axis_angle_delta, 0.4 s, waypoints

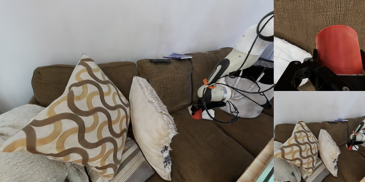R 505 -135 115, 6 0 -100, 23 97 1, 71. Camera 138 671 791, 69 -45 -56, -51 -86 6

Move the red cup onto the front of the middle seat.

position: -5.0 4.0 0.3; rotation: 0.30 0.94 -0.15 28.5; gripper: 3.1
